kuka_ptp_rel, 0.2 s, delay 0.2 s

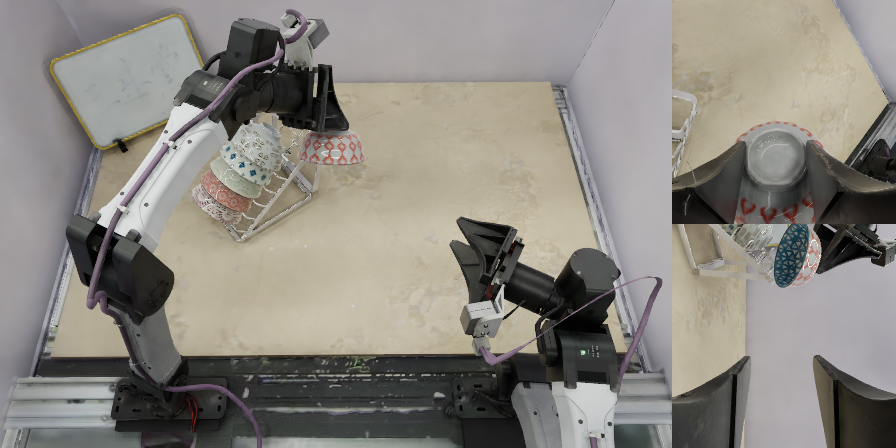R joints -5 19 30 -23 -64 -91, 189 -180 280, 51 86 -10, 19 0 98, 50. L joints -27 104 111 -43 27 -15, 397 15 310, 44 -73 -53, -57 -68 46, 47. Camera -165 15 963, 48 -1 -87, 0 -100 1

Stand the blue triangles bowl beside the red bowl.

R: GRIP(50.4)
L: PTP_REL {A1 1.49, A2 -1.20, A3 -0.88, A4 0.81, A5 -1.60, A6 3.52}
L: GRIP(3.9)
